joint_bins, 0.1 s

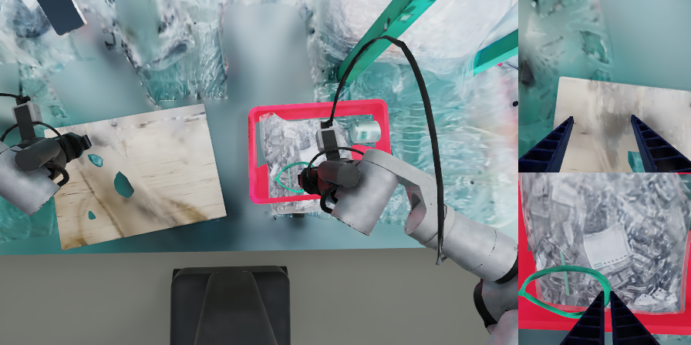R joints -50 -59 58 -110 -56 75 -36, 356 -209 81, 21 3 -98, 14 -99 0, 9. L joints -41 65 -61 -84 47 48 25, 436 382 16, 40 13 -91, 32 -95 0, 69. Camera 303 3 849, 8 -10 -99, 0 -100 10

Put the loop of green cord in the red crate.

128 129 128 129 129 127 128 0 128 128 128 127 127 130 125 173
